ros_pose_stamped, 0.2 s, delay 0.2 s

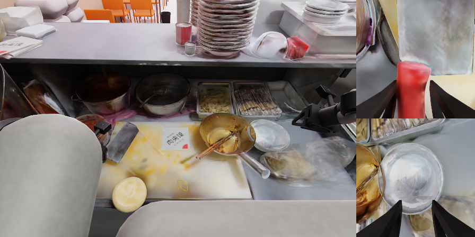R 479 -366 174, 48 24 -84, -11 -94 -33, 35. L 407 350 70, 26 -3 -96, -37 -92 -8, 38. Base. Camera 62 61 633, 70 0 -72, 0 -100 0
right_pose: {position: {x: 0.4791, y: -0.3660, z: 0.1745}, orientation: {x: -0.955, y: 0.095, z: -0.238, w: 0.147}}
right_gripper: {position: 0.0352}
left_pose: {position: {x: 0.4067, y: 0.3499, z: 0.0705}, orientation: {x: -0.972, y: 0.194, z: -0.133, w: 0.013}}
left_gripper: {position: 0.0378}
base: {forward: 0.0000, left: 0.0000, turn_left: 0.000}

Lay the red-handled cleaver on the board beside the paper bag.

right_pose: {position: {x: 0.4791, y: -0.3659, z: 0.1745}, orientation: {x: -0.955, y: 0.094, z: -0.239, w: 0.147}}
right_gripper: {position: 0.0360}
left_pose: {position: {x: 0.4076, y: 0.3507, z: 0.0717}, orientation: {x: -0.972, y: 0.192, z: -0.134, w: 0.015}}
left_gripper: {position: 0.0000}
base: {forward: -0.0001, left: 0.0002, turn_left: 0.000}
